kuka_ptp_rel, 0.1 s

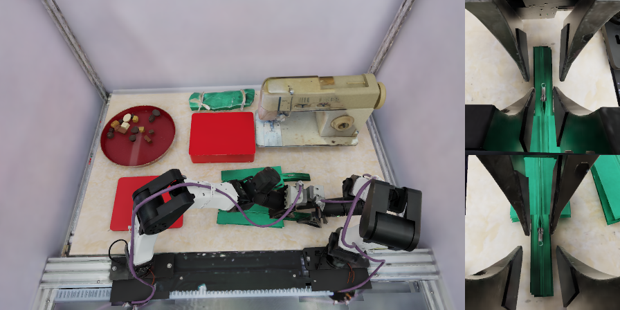R joints -20 80 23 -59 -62 -119, 138 -212 37, 11 90 -41, 99 -13 -1, 42. L joints -66 115 65 14 28 19, 143 -185 55, -14 -86 -50, -99 16 0, 22. Camera -168 6 954, 51 0 -86, -4 -100 -2

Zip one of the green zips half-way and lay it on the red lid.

R: GRIP(41.7)
L: PTP_REL {A1 0.06, A2 0.03, A3 -0.25, A4 0.46, A5 0.07, A6 -0.11}
L: GRIP(22.3)
